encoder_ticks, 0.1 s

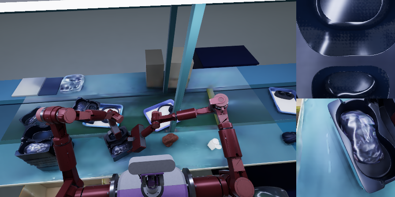R joints 17 90 -19 -92 115 33 -11, 332 132 181, -3 62 -78, 100 5 0, 91. L joints -54 88 68 -111 -154 39 -153, 458 237 107, 0 2 -100, 90 44 1, 82. Camera -128 17 1215, 65 -4 -76, -7 -100 -1
2244,3070,1832,997,3351,2426,1924,91,1435,3045,2824,786,292,2487,303,82

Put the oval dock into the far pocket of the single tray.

2246,3068,1835,997,3354,2431,1922,92,1435,3049,2827,782,291,2479,296,41
